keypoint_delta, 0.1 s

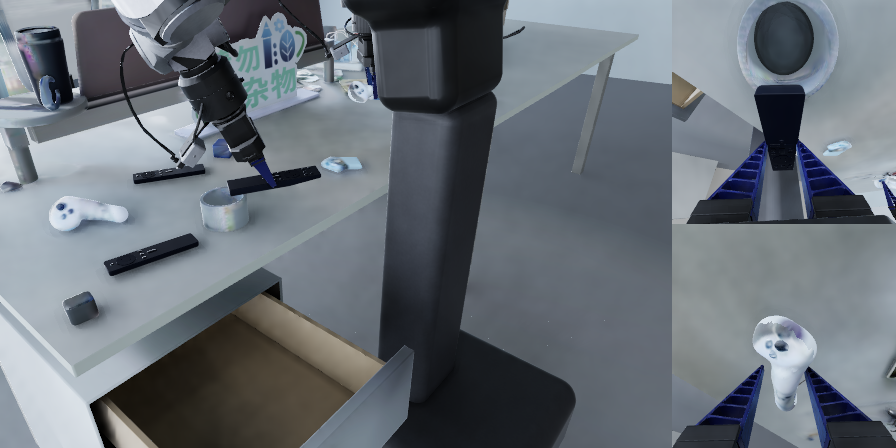R 97 409 1368, 1 100 0, -17 0 99, 53. L -123 416 861, 34 93 15, -30 -4 95, 38. Camera 754, 0 51 86, 100 0 0

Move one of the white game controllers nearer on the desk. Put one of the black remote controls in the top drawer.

R482500482493500540507500459 L502501470507505455487499529
